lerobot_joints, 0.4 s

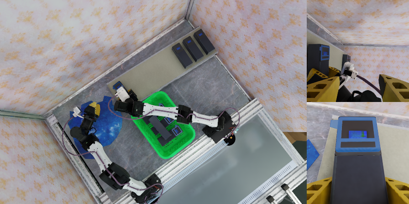R joints 41 150 141 -51 33 31, 520 20 83, 67 -14 -73, -6 -99 14, 56. L joints 7 125 90 31 67 -87, 554 182 225, 44 -90 -4, 4 -3 100, 51. Camera 241 35 1424, 10 -9 -99, -66 -75 0
{"right_j1.pos": 41.1, "right_j2.pos": 149.5, "right_j3.pos": 140.6, "right_j4.pos": -50.8, "right_j5.pos": 33.4, "right_j6.pos": 31.1, "right_grip.pos": 60, "left_j1.pos": 6.8, "left_j2.pos": 125.3, "left_j3.pos": 90.0, "left_j4.pos": 31.2, "left_j5.pos": 67.1, "left_j6.pos": -87.4, "left_grip.pos": 55}

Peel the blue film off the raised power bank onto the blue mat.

{"right_j1.pos": 40.2, "right_j2.pos": 145.5, "right_j3.pos": 138.4, "right_j4.pos": -48.7, "right_j5.pos": 30.0, "right_j6.pos": 28.6, "right_grip.pos": 15, "left_j1.pos": 6.8, "left_j2.pos": 125.3, "left_j3.pos": 90.0, "left_j4.pos": 31.2, "left_j5.pos": 67.1, "left_j6.pos": -87.4, "left_grip.pos": 56}
